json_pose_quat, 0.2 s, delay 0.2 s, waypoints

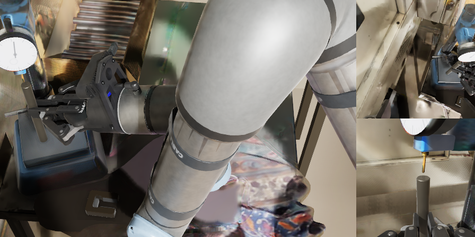R 493 79 164, 50 81 -29, 85 -52 0, 14. L 373 223 428, 47 -2 -88, 0 -100 2, 88. Camera -129 20 867, 60 -18 -78, -29 -96 0
{"right": {"position": [0.493, 0.079, 0.164], "rotation": [0.289, -0.701, -0.393, -0.520], "gripper": 0.014}, "left": {"position": [0.373, 0.223, 0.428], "rotation": [0.009, 0.970, 0.004, 0.244], "gripper": 0.088}}

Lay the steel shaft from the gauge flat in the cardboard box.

{"right": {"position": [0.481, 0.053, 0.170], "rotation": [0.288, -0.701, -0.394, -0.520], "gripper": 0.000}}
